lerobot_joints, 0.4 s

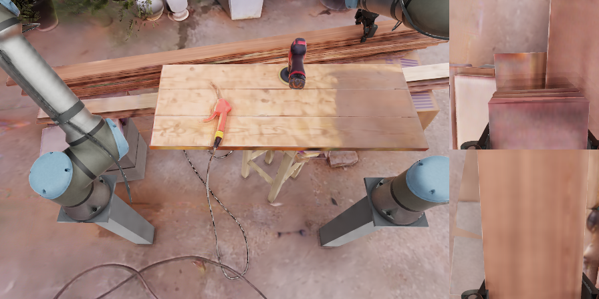R joints -84 -142 -67 -61 91 85, 787 -551 673, -1 0 -100, -98 -18 1, 76. L joints -43 -125 -98 -48 89 -54, 521 866 671, -1 -1 -100, 98 19 -1, 76. Camera -267 23 1595, 45 3 -89, 2 -100 -2
{"right_j1.pos": -84.3, "right_j2.pos": -142.2, "right_j3.pos": -66.8, "right_j4.pos": -60.9, "right_j5.pos": 91.3, "right_j6.pos": 85.2, "right_grip.pos": 87, "left_j1.pos": -42.8, "left_j2.pos": -125.4, "left_j3.pos": -98.5, "left_j4.pos": -47.9, "left_j5.pos": 89.3, "left_j6.pos": -53.5, "left_grip.pos": 87}

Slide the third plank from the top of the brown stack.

{"right_j1.pos": -82.2, "right_j2.pos": -141.0, "right_j3.pos": -68.3, "right_j4.pos": -60.0, "right_j5.pos": 91.4, "right_j6.pos": 87.3, "right_grip.pos": 72, "left_j1.pos": -41.6, "left_j2.pos": -127.9, "left_j3.pos": -93.4, "left_j4.pos": -50.5, "left_j5.pos": 89.4, "left_j6.pos": -51.8, "left_grip.pos": 73}
